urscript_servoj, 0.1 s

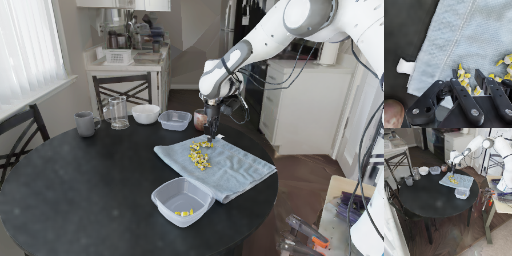R joints -34 49 10 -89 -9 137 -28, 624 -296 55, -2 1 -100, -16 99 2, 38. Camera 152 589 550, 50 -76 -41, -83 -55 2
servoj([-0.5857, 0.8590, 0.1694, -1.5577, -0.1600, 2.3826, -0.4959])
rq_move(145)

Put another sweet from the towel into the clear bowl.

servoj([-0.5858, 0.8820, 0.1628, -1.5745, -0.1772, 2.4463, -0.5212])
rq_move(144)
